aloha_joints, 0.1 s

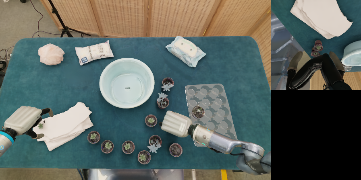R joints 39 -73 7 -92 -110 40 -23, 343 -171 81, -7 4 -100, 40 92 0, 20, tips -17 98 113, -35 117 140, -29 81 87, -42 78 75, -55 82 61. L joints -8 -50 -39 -105 91 16 -2, 360 326 177, -18 -50 -85, 94 -33 0, 68, tips 33 80 127, 49 138 137, 46 76 89, 53 76 66, 69 76 56. Camera 209 -26 859, 37 0 -93, -6 -100 -2
[-0.141, -0.866, -0.680, -1.835, 1.591, 0.286, -0.039, 0.71, 0.033, 0.080, 0.127, 0.049, 0.138, 0.137, 0.046, 0.076, 0.089, 0.053, 0.076, 0.066, 0.069, 0.076, 0.056, 0.688, -1.269, 0.120, -1.598, -1.919, 0.699, -0.399, 0.20, -0.017, 0.098, 0.113, -0.035, 0.117, 0.140, -0.029, 0.081, 0.087, -0.042, 0.078, 0.075, -0.055, 0.082, 0.061]

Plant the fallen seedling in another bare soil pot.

[-0.141, -0.866, -0.680, -1.835, 1.591, 0.286, -0.039, 0.77, 0.033, 0.081, 0.127, 0.049, 0.137, 0.137, 0.046, 0.076, 0.089, 0.053, 0.076, 0.066, 0.069, 0.076, 0.056, 0.682, -1.278, 0.100, -1.569, -1.943, 0.725, -0.377, 0.18, -0.017, 0.098, 0.113, -0.035, 0.117, 0.140, -0.029, 0.081, 0.087, -0.042, 0.078, 0.075, -0.055, 0.082, 0.061]
